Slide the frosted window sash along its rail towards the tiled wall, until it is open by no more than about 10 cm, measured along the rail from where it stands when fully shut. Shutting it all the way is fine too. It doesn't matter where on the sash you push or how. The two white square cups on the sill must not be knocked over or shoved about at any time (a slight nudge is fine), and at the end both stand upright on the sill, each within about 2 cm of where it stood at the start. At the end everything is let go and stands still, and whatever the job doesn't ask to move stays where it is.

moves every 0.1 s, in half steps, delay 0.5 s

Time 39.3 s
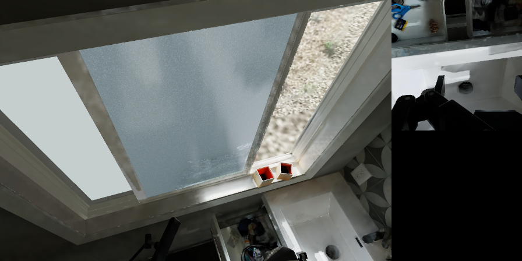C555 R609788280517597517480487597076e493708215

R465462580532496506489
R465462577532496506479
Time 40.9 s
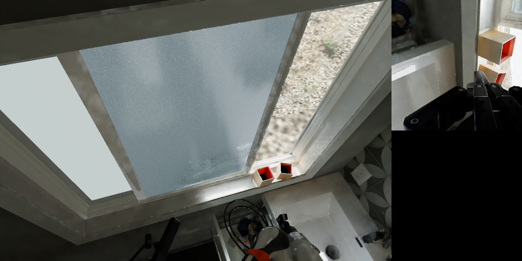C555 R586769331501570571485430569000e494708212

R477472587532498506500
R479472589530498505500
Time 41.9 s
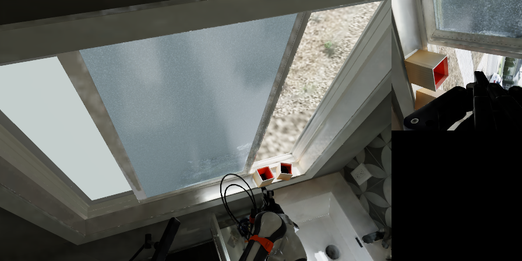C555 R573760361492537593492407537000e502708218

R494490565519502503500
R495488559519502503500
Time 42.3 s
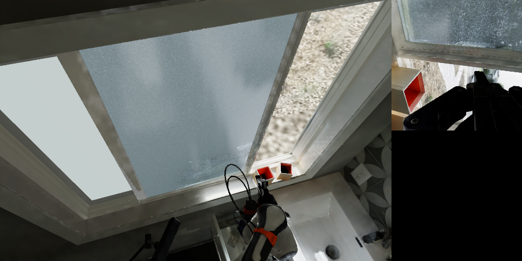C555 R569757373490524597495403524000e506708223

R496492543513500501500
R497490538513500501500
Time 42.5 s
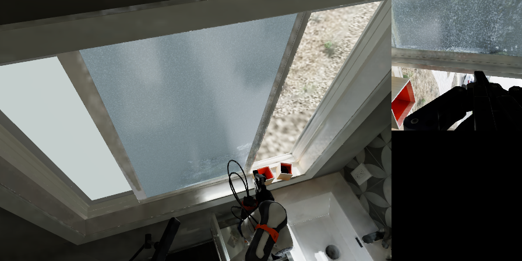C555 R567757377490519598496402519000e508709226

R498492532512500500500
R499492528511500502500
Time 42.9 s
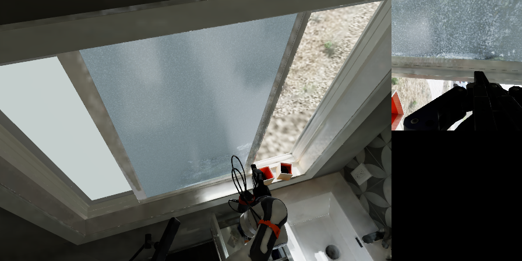C555 R566756383490512599498401512000e511710230

R498494522509500501500
R499494521507498500500
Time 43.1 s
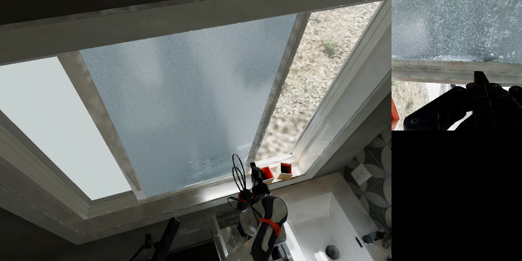C555 R565756386490510599499401510000e512710231

R500494519507498500500
R500494514507500500500
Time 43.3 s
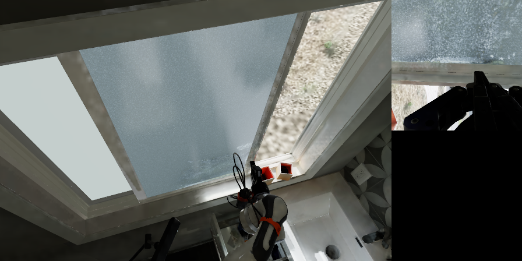C555 R565755387490508599499400508000e513711232

R502496511507500500500
R502496508
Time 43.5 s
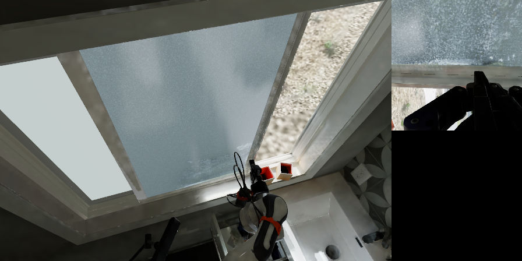C555 R565755388490507599500400507000e514711233

R500496507
R501494506
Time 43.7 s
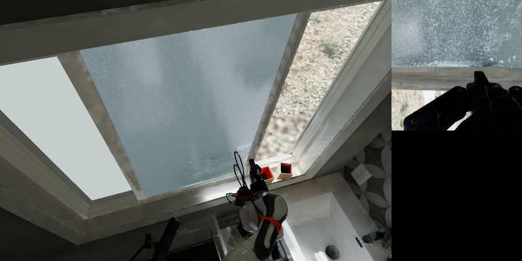C555 R565755389490506599500400506000e514711233

R501496506
R502498504
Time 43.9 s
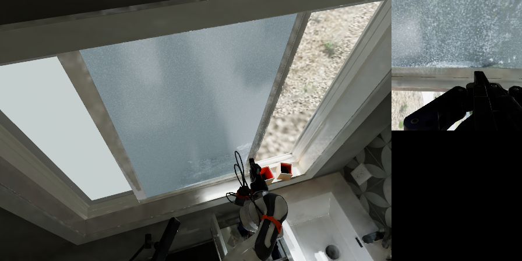C555 R565755390490506599500400506000e514711234

hold
hold
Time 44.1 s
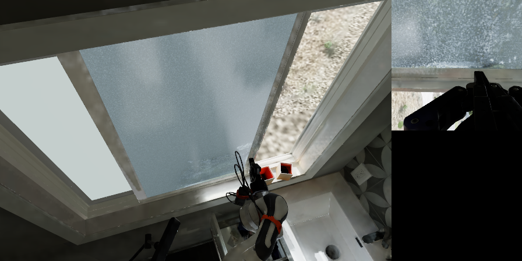C555 R565755390490505599500400505000e515711234

hold
hold
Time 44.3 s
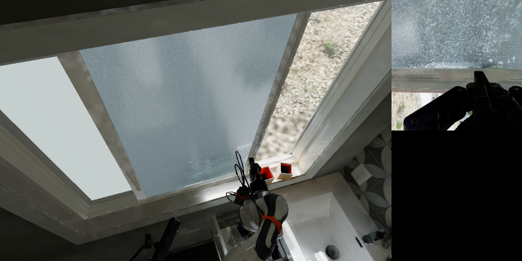C555 R565755390490504599500400504000e515711234

hold
R501500503
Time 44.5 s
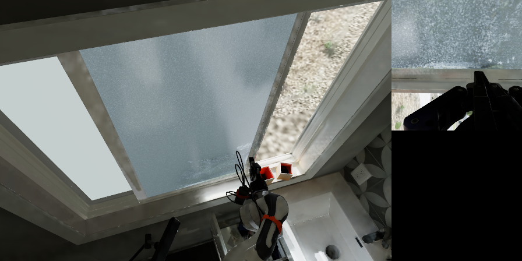C555 R565755391490503599500400503000e515711235

R501500510
R504500517
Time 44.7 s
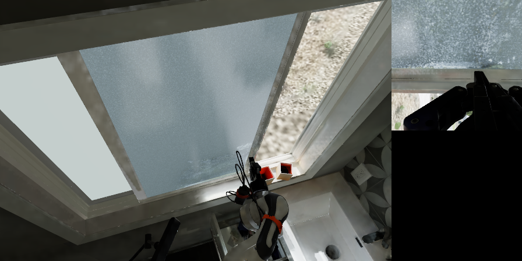C555 R565754391490503599500400503000e515712235

R505502522
R509502523
R512504522
R516504520
R520506517
R521506516
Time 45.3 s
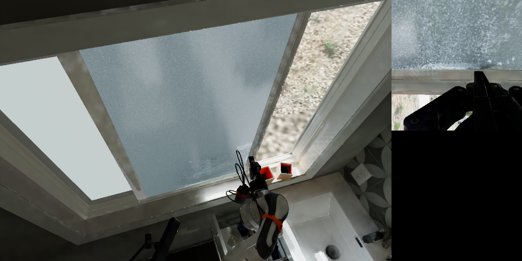C555 R565754392489503599500400503000e516712236

R524508515
R532508513495502497500
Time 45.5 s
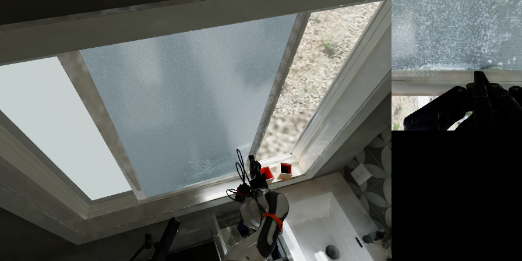C555 R565754394489502599500400502000e517712237

R539508513
R551506516
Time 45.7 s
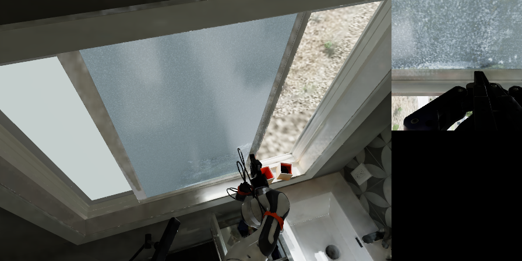C555 R566754395489501599501400501000e518713238

R563506517
R580506520
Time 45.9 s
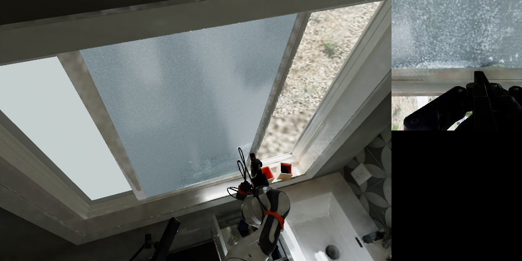C555 R566754395489501599500400501000e518713238

R592506524496502502500
R609506527497504505500
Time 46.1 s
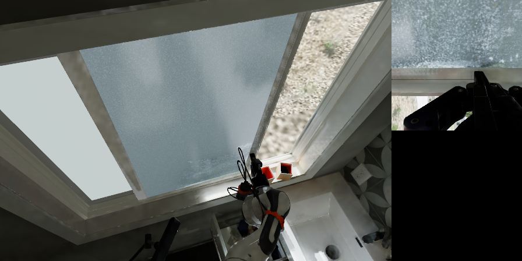C555 R567754395489502599499400502000e518713238

R621506530497504505500
R629506533497504505500
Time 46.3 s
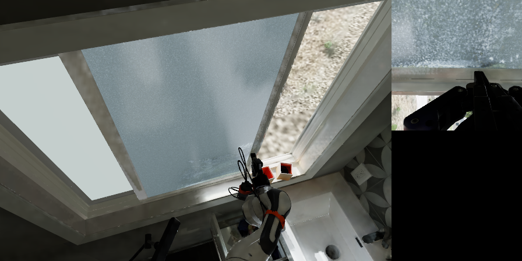C555 R569754396489502599498400502000e520714239

R635506535498504503500
R635506535498504503500
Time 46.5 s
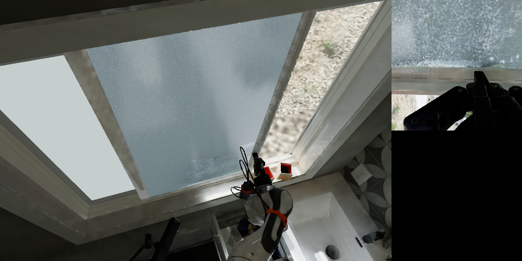C555 R571754397488502599498400502000e521715240

R635506535498504503500
R628506535496504502500
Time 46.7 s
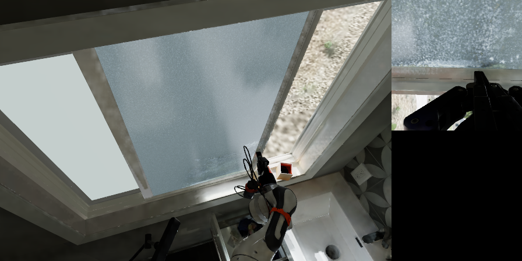C555 R577754398488502599498400502000e524716242

R617506533496504502500
R600506529496504502500
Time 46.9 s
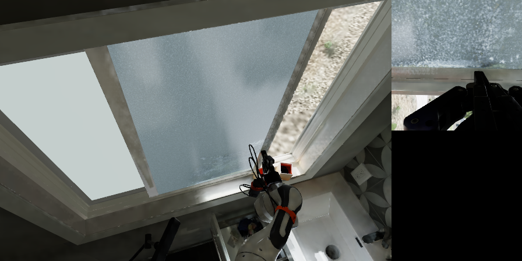C555 R583754400488502599498400502000e528719245

R587506528495504504500
R573506523495504504500
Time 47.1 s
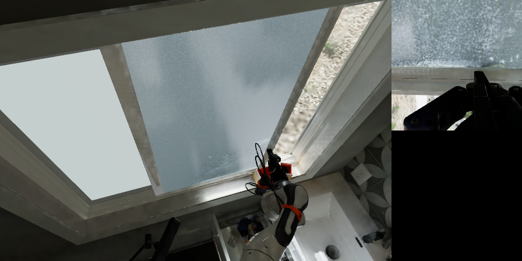C555 R591754402488502599498400502000e532722248

R561506520496504502500
R550506518
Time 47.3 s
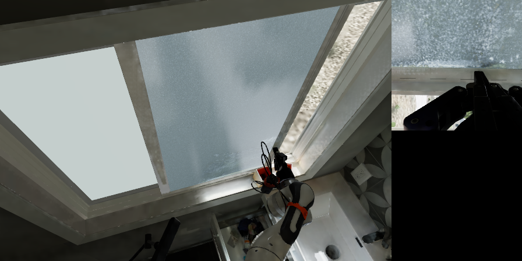C555 R598754404488502599498400502000e536725251

R542506515
R538506515
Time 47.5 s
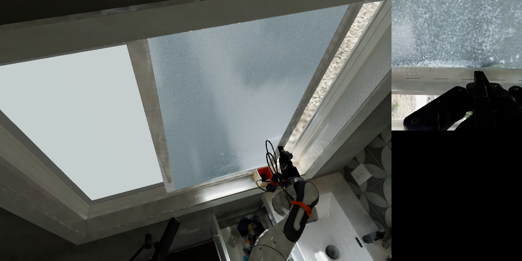C555 R603754406489502599498400502000e539728253

R536506514
R535506513
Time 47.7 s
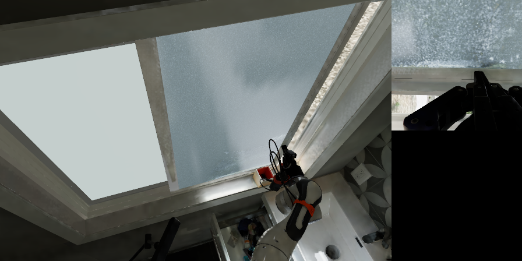C555 R607754407489502599498400502000e541731255

R535506513
R528506511
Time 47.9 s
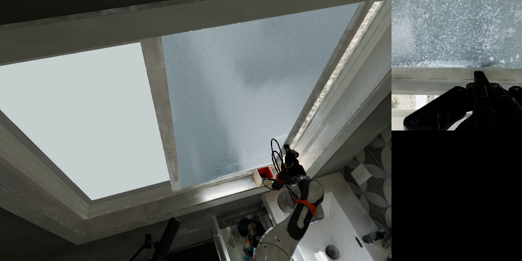C555 R609754408490502599498400501000e542732256

R522506510
R518506509
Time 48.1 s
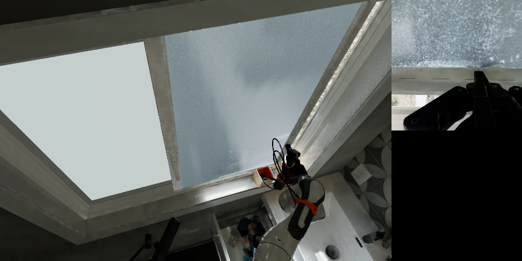C555 R611754408490502599498400502000e543733256

R515506507495500504500
R500500500500500500500
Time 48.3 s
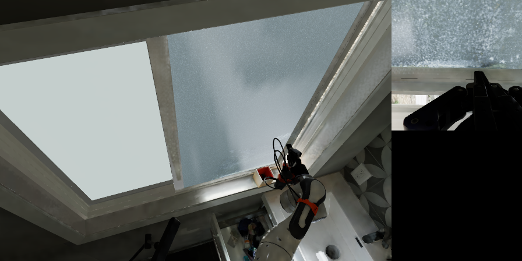C555 R612754408490502599498400502000e543734257

hold
hold
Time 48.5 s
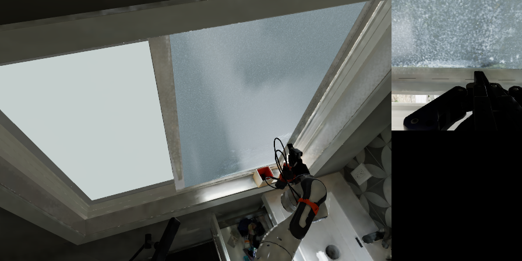C555 R613754409490501599498400501000e544735257

hold
hold
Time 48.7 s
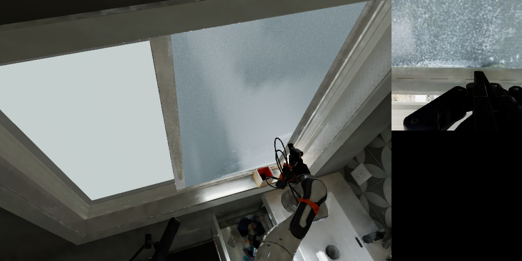C555 R613754409490501599498400501000e544735257

hold
hold
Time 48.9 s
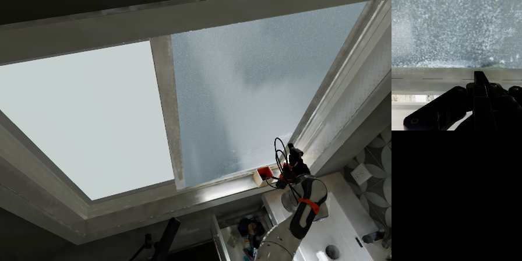C555 R613754409490501599498400501000e544735258

hold
R500500481
R501500465
R501494439
R500490415
R498480404497502501540
R487476406496500500540
R474482422494498501540
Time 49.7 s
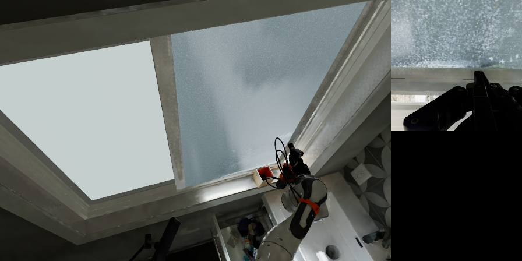C555 R613754408489500599498400500000e544735257

R467480433493498500540
R465476440494498501540
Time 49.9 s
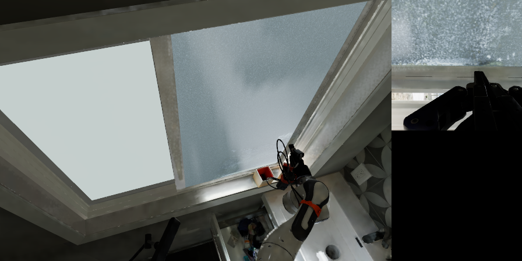C555 R616752404490499599498400499001e544733254

R468476446493498503540
R471476453493498503540
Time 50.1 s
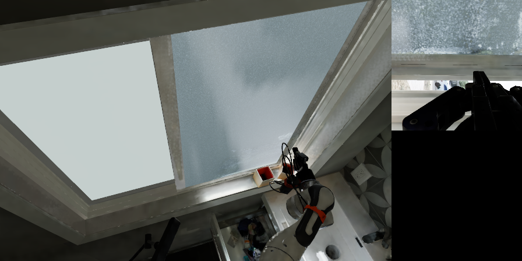C555 R617750399491499600498400498012e543730251

R476490463492498505538
R478500471492498505529
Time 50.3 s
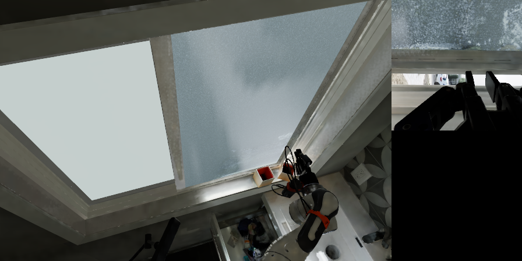C555 R617747395490499600497400498031e542727248

R478510479494498506519
R481514481494498506510
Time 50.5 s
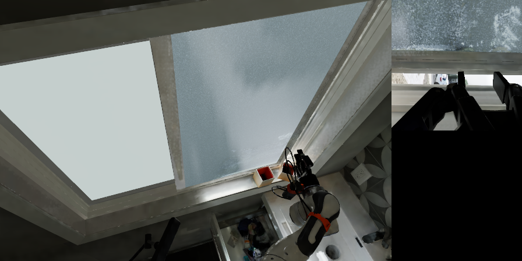C555 R616745392490499600497400498049e540725246

R483514482494498506500
R485510483494498506500
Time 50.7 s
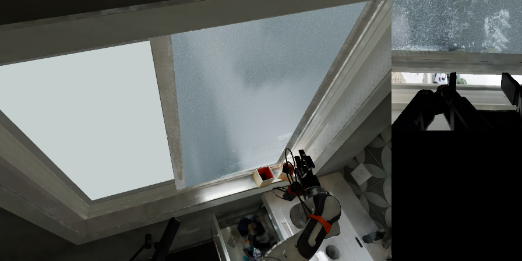C555 R615742390491498600496400498068e539723245

R486506484494498506500
R489502488
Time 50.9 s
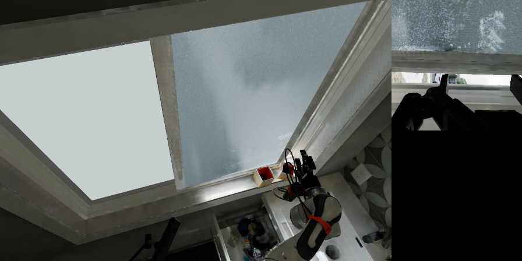C555 R615742390490499600496400498087e538723244

R493502493
R497504498
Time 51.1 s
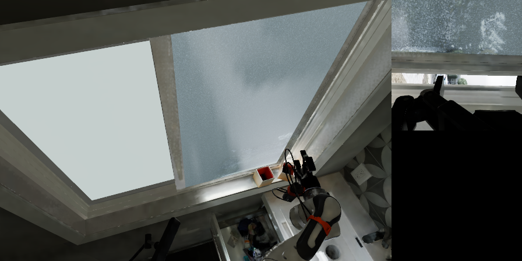C555 R614742389490499600496400499088e538723244

R500504500
R503504502
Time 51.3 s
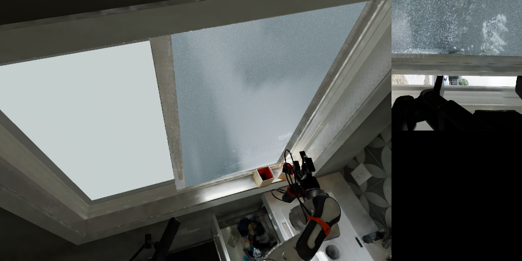C555 R613743388490500599498400500088e537722243

R503502502
R503500502
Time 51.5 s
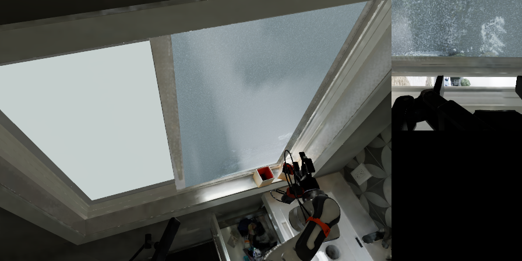C555 R612743387490501599499400501088e536721242

R502500504
R502500504
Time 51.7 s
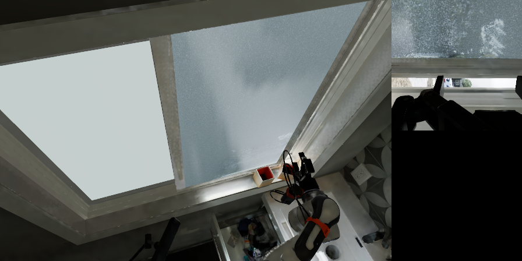C555 R612743387489501599499400501088e536721242

R502500504
R502500504
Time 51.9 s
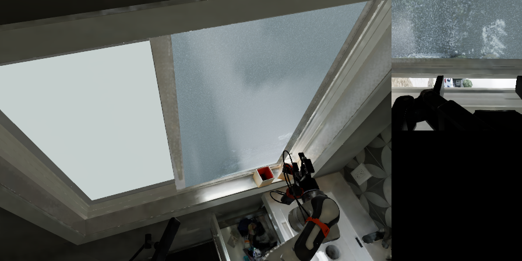C555 R612743387489502599499400502088e536721242

R502500504
R502500504
R502500504
R502500504
R502500504
R502498504
R502498504
R502498504
R502498504
R502498504
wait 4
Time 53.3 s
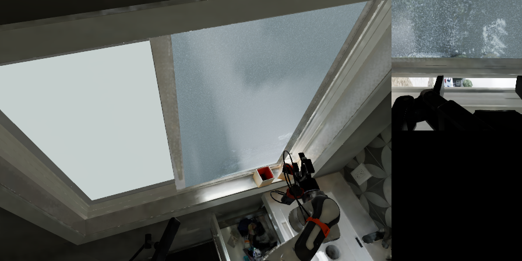C555 R612743387489502599499400501088e536721242

hold
hold
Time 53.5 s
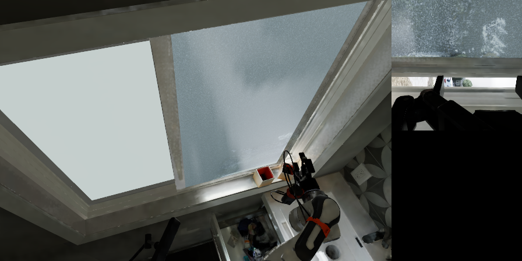C555 R613743387489501599499400501088e536721243

hold
hold
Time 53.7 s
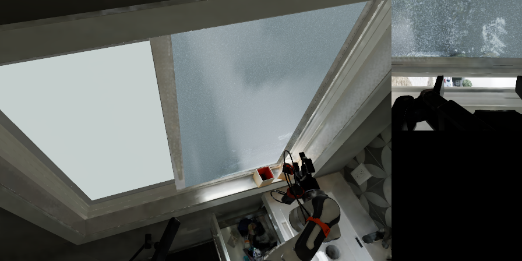C555 R613743388489501599499400501088e537721243

hold
hold
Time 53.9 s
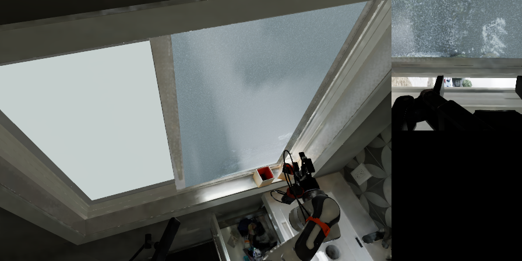C555 R613743388489501599499400501088e537721243

hold
hold
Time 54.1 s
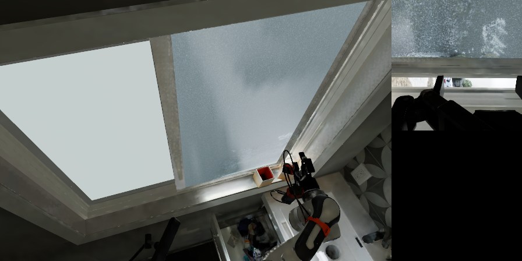C555 R613743388489501599499400501088e537721243

hold
hold
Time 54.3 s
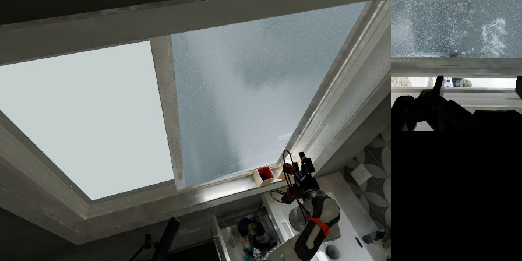C555 R613743388489501599499400501088e537721243

hold
hold
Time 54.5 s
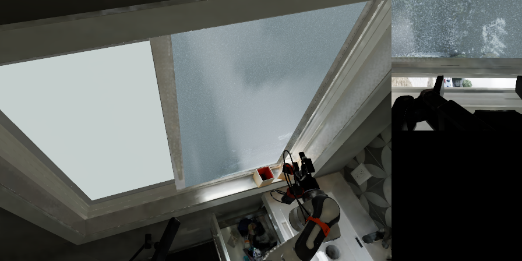C555 R613743388489501599499400501088e537721243

hold
hold
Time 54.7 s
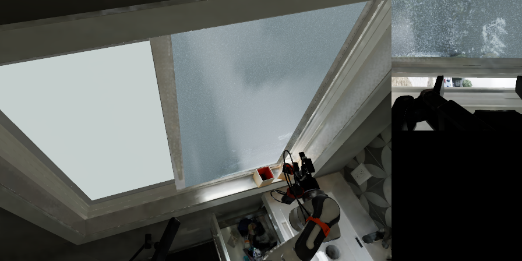C555 R613743388489501599499400501088e537721243

done
